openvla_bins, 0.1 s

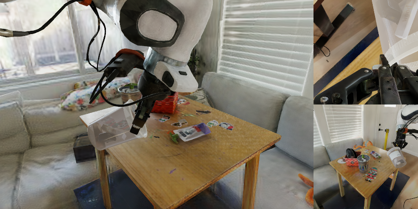R -55 62 552, -38 80 47, 15 -45 88, 6. Camera 391, -3 -92 -39

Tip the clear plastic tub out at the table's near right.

127 130 126 128 127 130 0
